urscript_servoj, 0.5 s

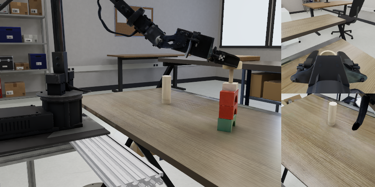R joints -35 -2 44 -1 -27 2, 315 -217 153, 78 -57 -26, -59 -81 -1, 39. Camera -142 -599 186, 50 84 -19, 86 -51 0
servoj([-0.6055, -0.0376, 0.7636, -0.0089, -0.4684, 0.0389])
rq_move(56)

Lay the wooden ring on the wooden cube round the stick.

servoj([-0.6077, 0.0212, 0.7915, -0.0031, -0.5344, 0.0280])
rq_move(113)
